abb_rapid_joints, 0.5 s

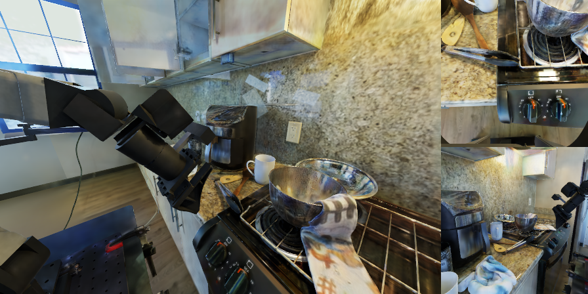R joints -19 75 63 -40 -11 -12, 309 -83 155, 63 -2 -78, -5 -100 -1, 58. Camera 203 -338 385, 59 74 -33, 78 -62 0
MoveAbsJ [-18.9,75.0,63.0,-40.0,-10.5,-12.3], vmax, fine, tool0;
g_MoveTo 57.8;

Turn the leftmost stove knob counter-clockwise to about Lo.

MoveAbsJ [-24.8,85.9,58.6,-32.7,-13.1,-20.4], vmax, fine, tool0;
g_MoveTo 48.0;
